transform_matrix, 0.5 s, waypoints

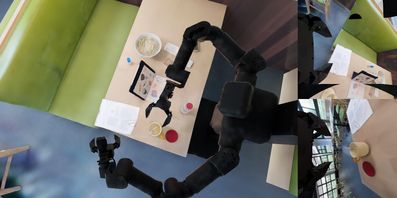R 375 174 217, 14 88 -45, -97 22 12, 108. L 631 337 247, 43 -41 -80, -86 -46 -22, 108. Camera 382 257 1290, 7 -21 -98, -95 -31 0
right matrix: -0.207 -0.968 0.141 0.375 -0.417 0.218 0.882 0.174 -0.885 0.124 -0.449 0.217; gripper: 0.108
left matrix: 0.278 -0.858 0.432 0.631 -0.783 -0.463 -0.415 0.337 0.556 -0.223 -0.801 0.247; gripper: 0.108

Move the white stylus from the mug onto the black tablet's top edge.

right matrix: -0.202 -0.969 0.140 0.376 -0.419 0.215 0.882 0.164 -0.885 0.120 -0.450 0.235; gripper: 0.107
left matrix: 0.278 -0.858 0.433 0.631 -0.783 -0.463 -0.415 0.336 0.556 -0.223 -0.801 0.247
